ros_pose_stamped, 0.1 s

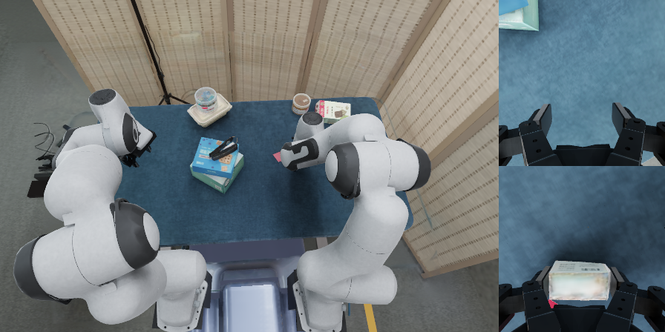R 505 -199 29, 0 0 -100, -90 44 0, 57. L 409 404 235, 0 0 -100, -89 45 0, 62. Camera -101 9 1168, 46 0 -89, 2 -100 1
right_pose: {position: {x: 0.5050, y: -0.1987, z: 0.0286}, orientation: {x: 0.527, y: -0.850, z: 0.000, w: 0.003}}
right_gripper: {position: 0.0571}
left_pose: {position: {x: 0.4087, y: 0.4042, z: 0.2352}, orientation: {x: -0.522, y: 0.853, z: 0.001, w: 0.001}}
left_gripper: {position: 0.0620}

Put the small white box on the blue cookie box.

right_pose: {position: {x: 0.5091, y: -0.1982, z: 0.0461}, orientation: {x: 0.527, y: -0.850, z: -0.002, w: -0.001}}
right_gripper: {position: 0.0169}
left_pose: {position: {x: 0.4088, y: 0.4042, z: 0.2353}, orientation: {x: -0.522, y: 0.853, z: 0.002, w: 0.001}}
left_gripper: {position: 0.0621}
